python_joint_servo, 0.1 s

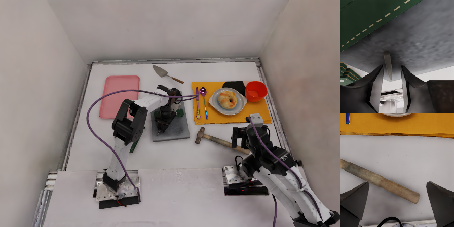R joints 26 8 22 -57 24 18, 147 -304 122, 78 -9 -62, -7 -100 5, 92. L joints -40 128 96 -64 1 -4, 278 73 34, -10 6 -99, -57 -82 1, 30. Camera -148 63 954, 49 -4 -87, -11 -99 -2
right.servo_j([0.453, 0.148, 0.391, -0.987, 0.419, 0.310])
right.gripper.move(0.092)
left.servo_j([-0.698, 2.237, 1.677, -1.109, 0.011, -0.075])
left.gripper.move(0.030)

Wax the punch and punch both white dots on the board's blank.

left.servo_j([-0.694, 2.240, 1.670, -1.113, 0.008, -0.080])
left.gripper.move(0.000)
